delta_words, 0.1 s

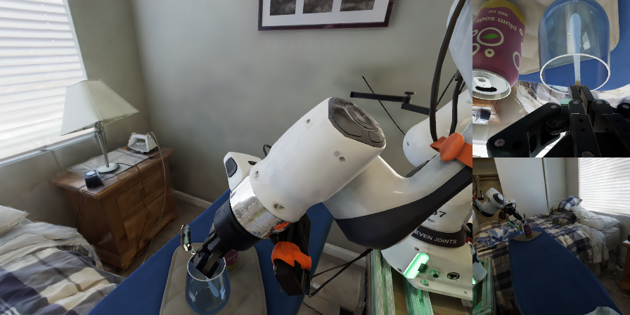R -70 344 301, -56 80 22, -33 3 -94, 7. Camera 454, -1 43 90, 100 1 0

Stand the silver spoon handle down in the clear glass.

R right 3 down 13 away 6 tipaway 1 tipleft 2 close 4
